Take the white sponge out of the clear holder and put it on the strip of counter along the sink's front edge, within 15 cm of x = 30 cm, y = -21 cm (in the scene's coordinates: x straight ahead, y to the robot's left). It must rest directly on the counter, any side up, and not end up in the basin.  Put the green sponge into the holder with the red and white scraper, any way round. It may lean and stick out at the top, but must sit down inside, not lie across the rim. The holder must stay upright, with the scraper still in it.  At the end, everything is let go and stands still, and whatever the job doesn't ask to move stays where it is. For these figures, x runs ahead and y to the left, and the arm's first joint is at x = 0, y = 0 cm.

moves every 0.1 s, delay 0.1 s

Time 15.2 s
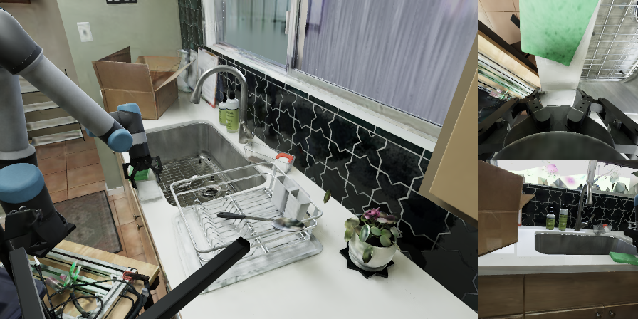C531 R411674486519591464588500547081

hold
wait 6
R500493500
R500487500
R498473504
R497462507
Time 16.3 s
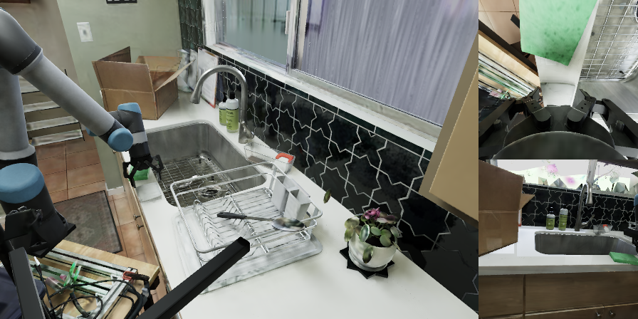C531 R411673486518591464588501547085

R490455521
R483451534
R484462531
R487473524
R492484515
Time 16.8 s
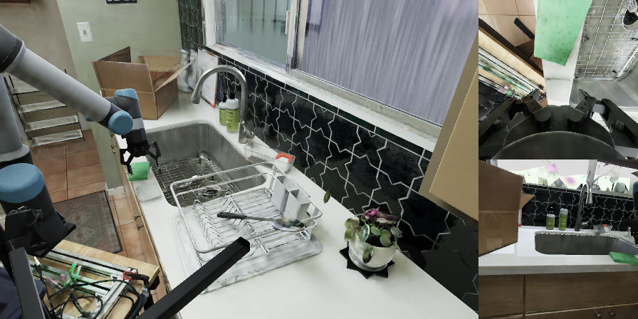C531 R409662491518591463588501547085

R496491508
R498495504
R500498502
R500499500
hold
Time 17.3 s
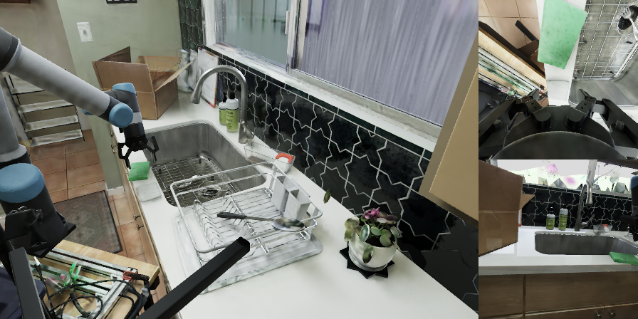C531 R406658495519591464588501547085

hold
R501501499
R501502499
R500502499
R500502498
R500502498
R499502498
R499501499
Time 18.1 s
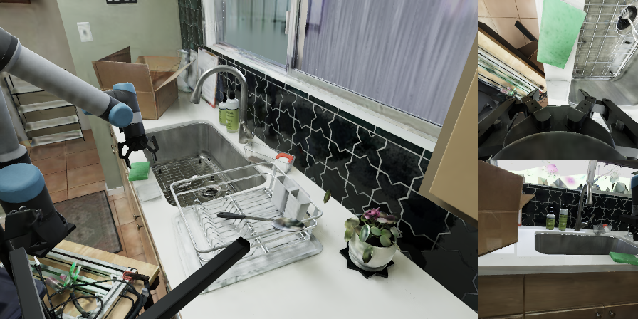C531 R407658495519591464588500547085

hold
R499501504500501500500
R498502515499504500500
R494504530497508500500
R489506548495512500500
R483509564492516499500
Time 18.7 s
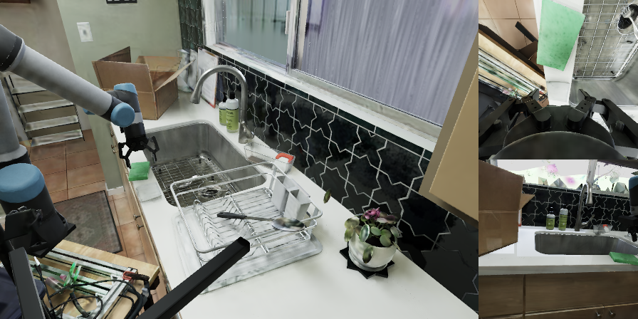C531 R406659497517591462590501544085

R476512574490519498500
R470514578488520496500
R465515575487519495500
R465515566488516494500
R471512551490512494500
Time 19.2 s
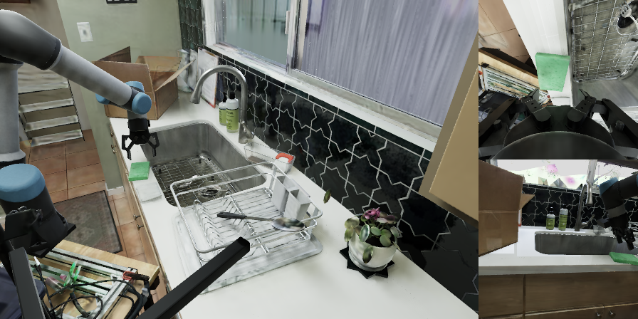C531 R399663517511586450597503526085

R479508535494508496500
R487504522496504497500
R493501513499502498500
R496500507
R498499505
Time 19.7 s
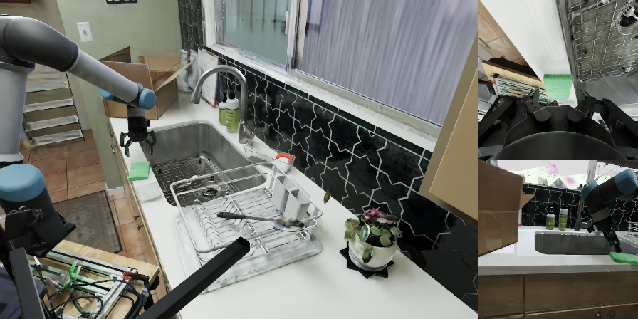C531 R393666527510582443598500518085

R499499504
R499499503
R500499502
hold
hold
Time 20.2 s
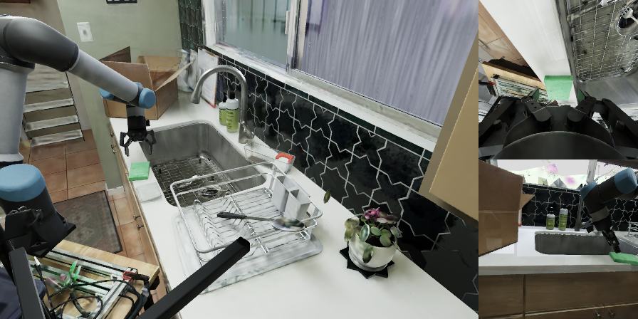C531 R393666528511582444598499518085

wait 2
R501505497
R501511495
R501516493499499501500
R501517492
R501517490
R501517489
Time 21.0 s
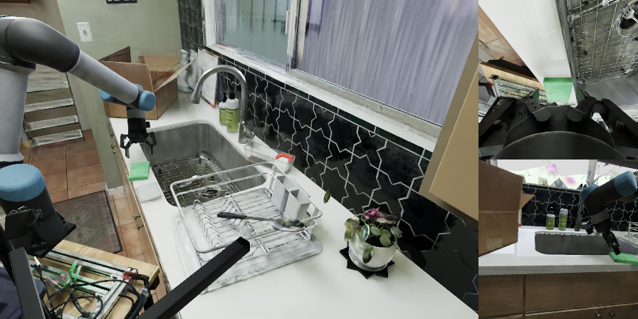C531 R393668527511582444598500518085

R502517488
R502516488
R502514489
R501511490
R501508492
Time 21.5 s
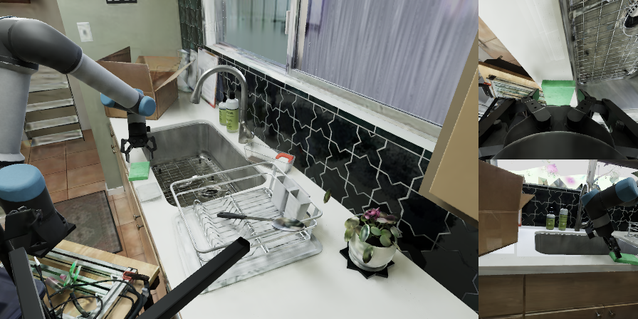C531 R393672525511582444598500519085

R501506493
R501505495500500500484
R500504496500500500484
R500503496500500500484
R500502496
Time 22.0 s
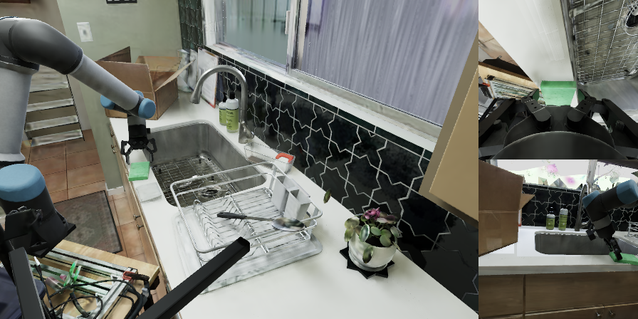C531 R393674524511582444598500519082

R500502497499501500490
R500501497
hold
hold
hold
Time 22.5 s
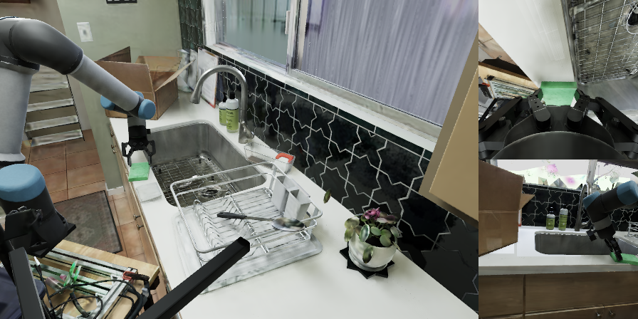C531 R394674523510582444598500518069

hold
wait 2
R500498501
R500496502
R500495502501499500460
R501494502501499500460
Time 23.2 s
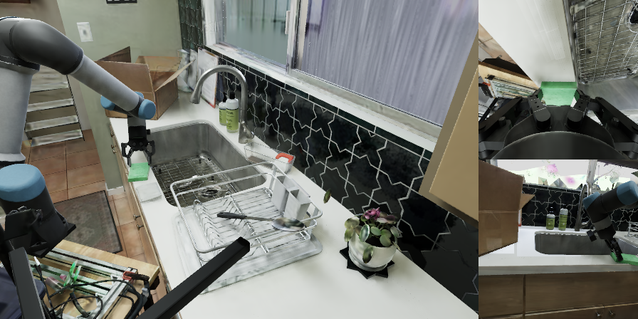C531 R393674523510581443598500518069

R501487502501499500460
R501480502
R506466492502500499460
R512454482503501499460
R519448469506503498460
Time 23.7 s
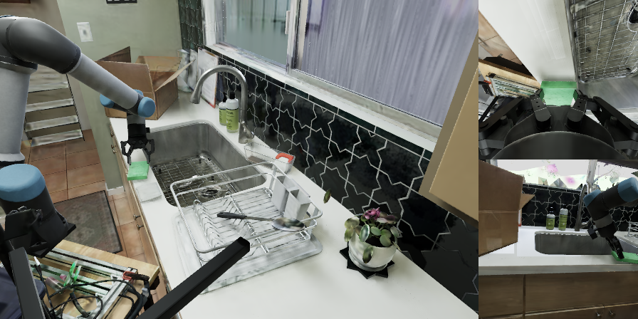C531 R394671522510582443598501518063

R524447458510505497490
R527448451512506497490
R529450446514507496490
R529451445515507496490
R530452444516507496490
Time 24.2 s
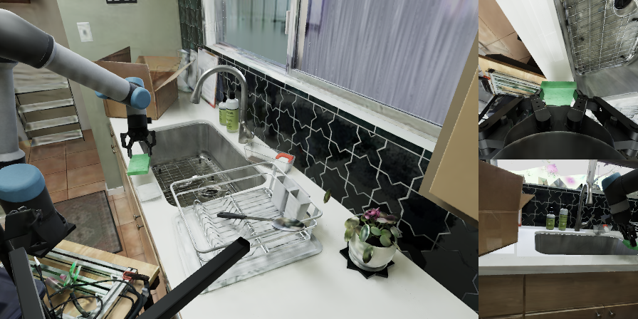C531 R401656510509586450599497513063

R530452443516508496490
R530452443516508496490
R522463457512506496490
R515475470508504497490
R508485483505502498490
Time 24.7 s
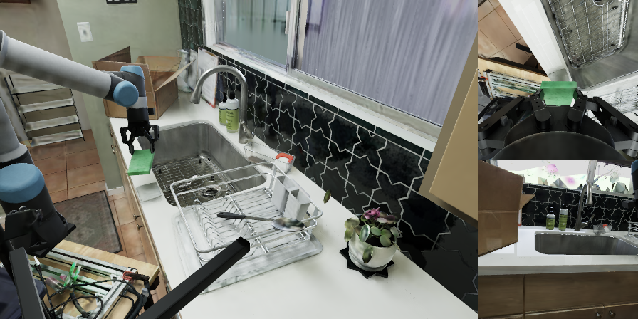C531 R409642494509592463600493505063

R504492492503501499490
R502495497
R501497499
R500498500
hold
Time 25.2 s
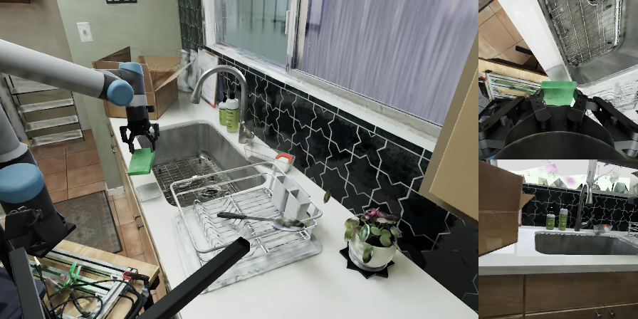C531 R411640491509593466600492503063

hold
hold
R509500508502502499490
R536498526510509498490
R578496552521518496490
R629492575533528494490
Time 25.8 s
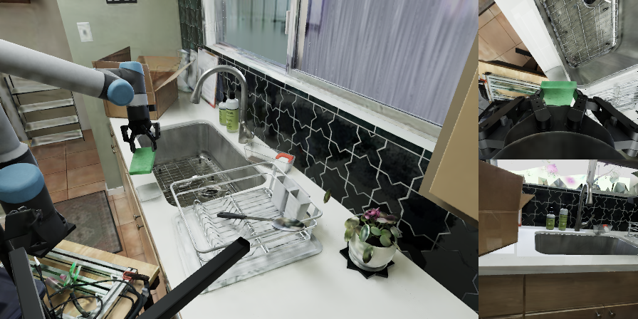C531 R413639493509595469600491500063

R616493565529524494490
R591494548522518495490
R620492550527522494490
R659489552535527492490
R640491543531523493490
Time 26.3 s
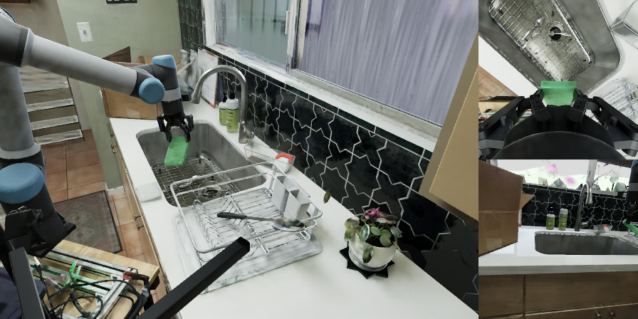C531 R445637511510599494596489474063

R610493531524517494490
R628491524527519493490
R646489516530520492490
R625491511525517493490
R627491503526516492490
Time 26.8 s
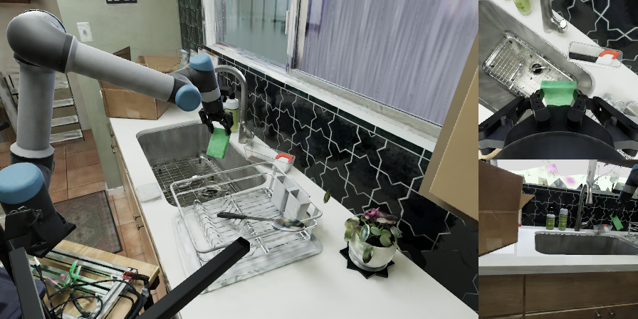C531 R485634522519596521587494451063

R602493498521512493490
R573496497515508495490
R547498497509505497490
R526500498505503499490
R514501499
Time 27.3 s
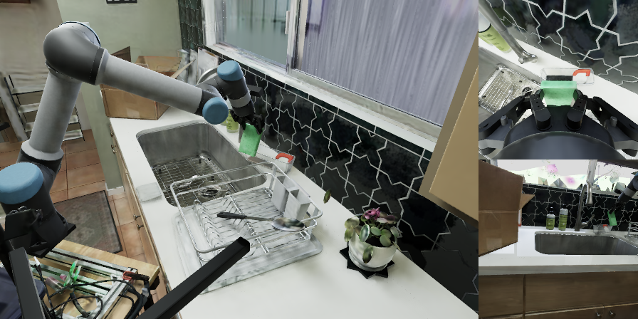C531 R513632522528588537580499441063

R508502500
R505502500
R503502500
hold
hold
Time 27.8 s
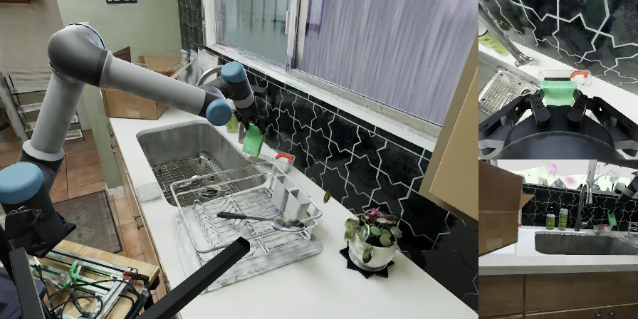C531 R515632522529588538580500440063

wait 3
R503500505501500499490
R506500510503500497490
R510500515504500496490
R512499518505499495490
R513499520506499495490
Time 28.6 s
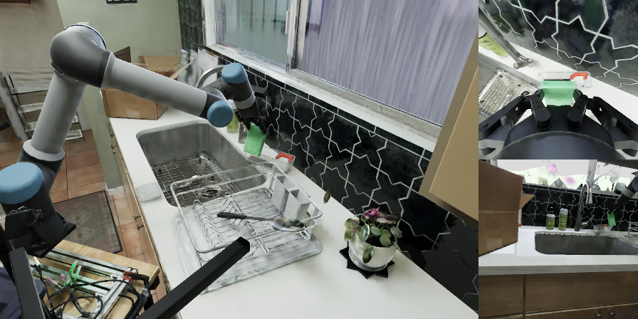C531 R517632523530587540579500439063

R514499521507499495490
R514499522507499495490
R514499522507499495490
R514500522507500495490
R514500522507500495490
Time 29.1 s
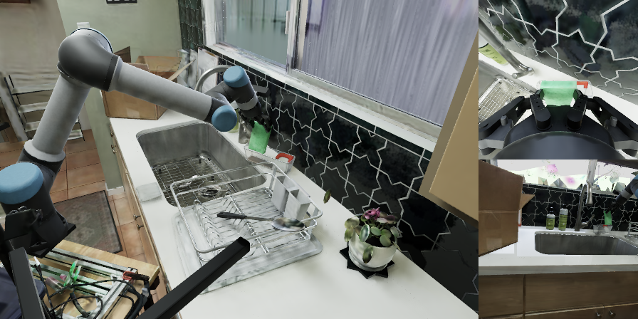C531 R521632529534582545580500440063

R514501522507500495490
R513501522507499495490
R512505520506499495490
R511509519505499496490
R510513517505499496490
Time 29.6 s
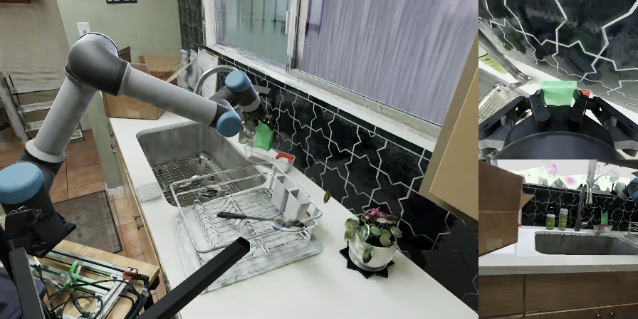C531 R525633534538577551580500440063

R508514515504500497490
R506517512503500498490
R503519509
R501520506
R500520504
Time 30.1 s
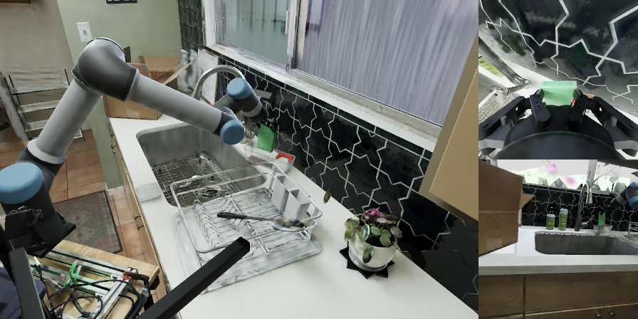C531 R528637538540574554580500440063

R499518503
R498518503
R498517502
R498517502
R497516502
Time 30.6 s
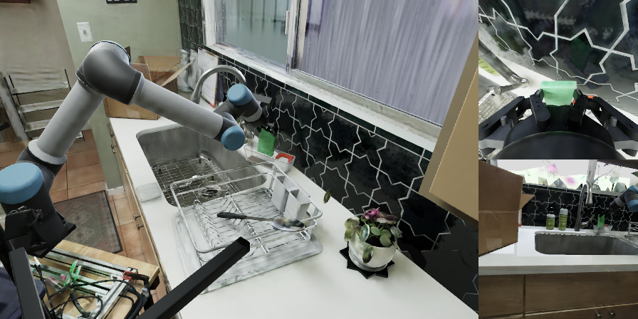C531 R529642538541574554580500440063

R497515502
R497514502
R497513502
R497512502
R497511502
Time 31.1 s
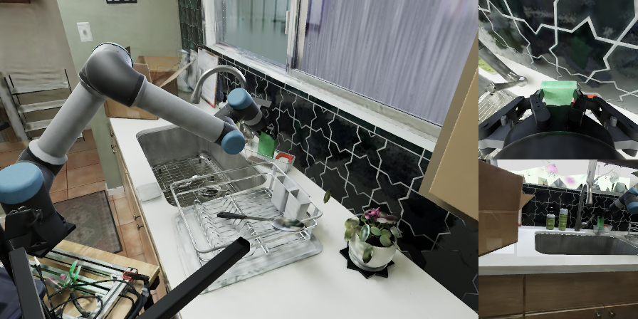C531 R529645538541574554580500440063

R497509502
R497509502
R497508502
R497508502
R497508502
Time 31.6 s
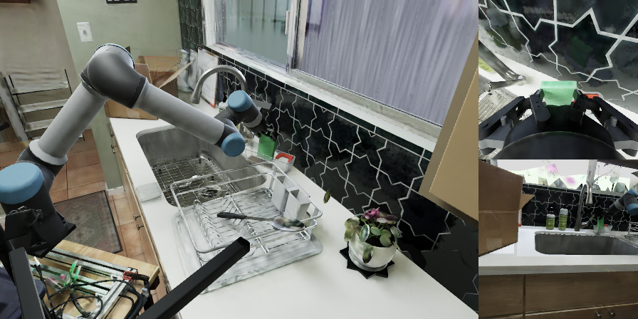C531 R529647538541574554580500440063

R497508502
R496508502
R496508502
R496508502
R497507502
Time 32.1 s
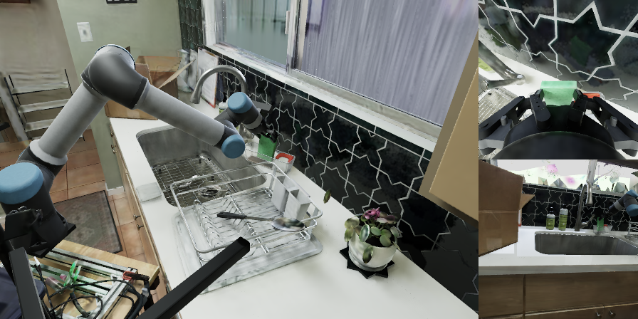C531 R529649538541574554580500440063

R497506502
R497506502
R497506502
R497507502
R497507502
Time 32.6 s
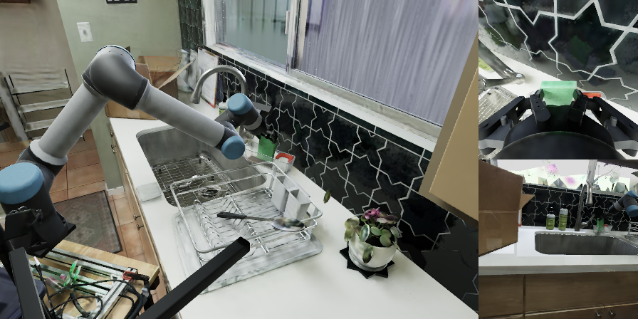C531 R529650538541574554580500440063

R497506501
R498504501
R498503501
R498502501
R498502501
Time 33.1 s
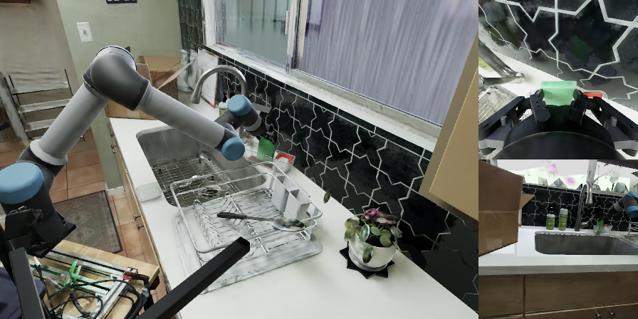C531 R528651539540574554580500440063

R498502501
R498501501
hold
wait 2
R501499500500500499522
R501499500500500499522
